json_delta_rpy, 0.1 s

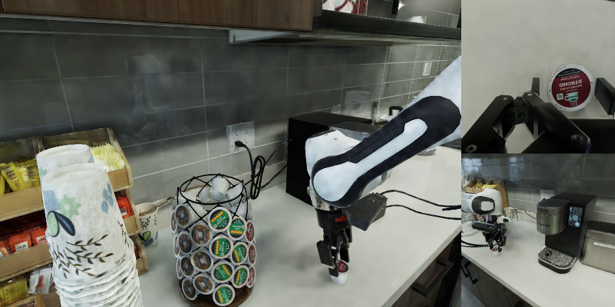R 449 3 40, -23 -5 -97, -22 98 0, 63. Camera 146 505 530, 80 -50 -32, -54 -84 -3

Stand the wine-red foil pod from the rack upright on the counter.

{"arm": {"grip": 0.70}}
